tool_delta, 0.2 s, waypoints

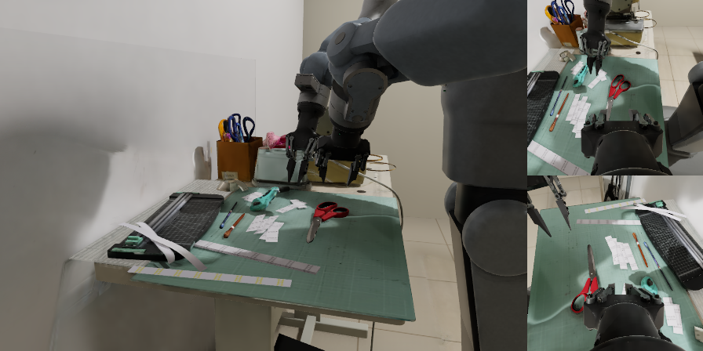R 75 248 948, -24 88 -41, -88 -2 47, 22. L 144 205 777, 1 77 63, 99 6 -10, 46. Camera 334, 0 24 97, 100 0 0

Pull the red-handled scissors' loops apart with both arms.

R463461476497505509501 L535519552484495516483
